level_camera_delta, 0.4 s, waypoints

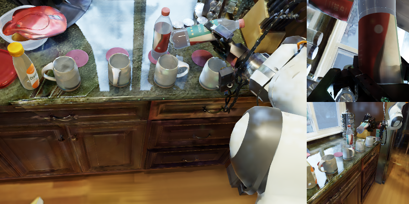R 233 645 697, -64 0 77, -28 -93 -23, 62. Camera 1091, 8 84 54, 100 -9 0

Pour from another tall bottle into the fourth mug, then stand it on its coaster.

R525499530509495454460
